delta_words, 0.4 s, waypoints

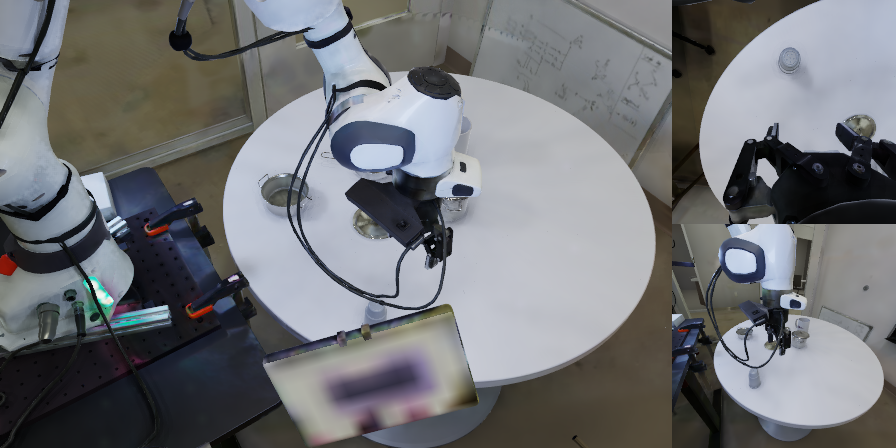R 121 749 610, 0 100 -1, -63 0 78, 87. Camera 862, -1 74 67, 100 1 0

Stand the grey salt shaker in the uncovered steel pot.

R left 27 down 4 near 36
